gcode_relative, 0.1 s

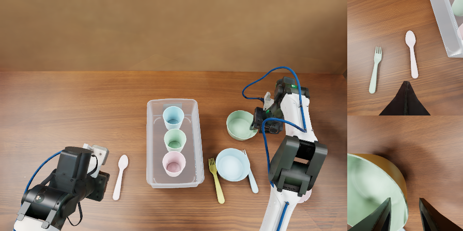R 462 -344 42, 3 20 -98, -25 -95 -20, 36. L 243 186 188, 46 -11 -88, -25 -97 0, 0. Camera 37 -8 933, 48 -2 -88, -1 -100 2

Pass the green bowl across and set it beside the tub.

T1 G91 G1 X0.0 Y0.0 Z0.0 A0.0 B0.0 C0.0 S31.2
